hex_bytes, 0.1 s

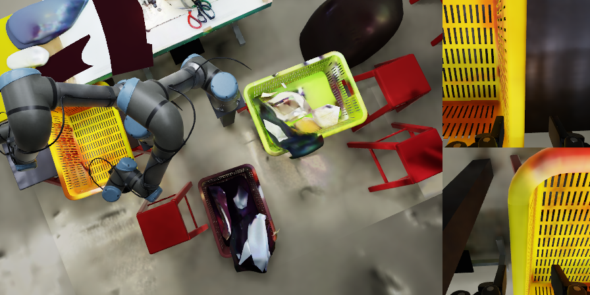R -541 1389 6, -15 88 44, -94 0 -34, 48. L -1023 1379 161, -6 98 17, -94 0 -34, 48. Camera 2086, -3 100 6, 100 3 0

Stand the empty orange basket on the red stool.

7FF7FB8348008008007477F37F183A800800800736
